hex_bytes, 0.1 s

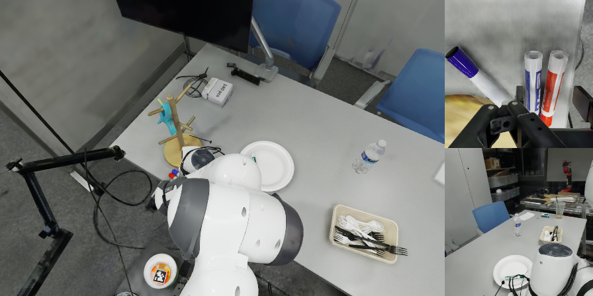R -149 1038 450, -27 94 21, -61 1 -79, 58. Camera 1068, 0 87 50, 100 0 0

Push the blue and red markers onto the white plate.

7FF7FB7F780080080056B
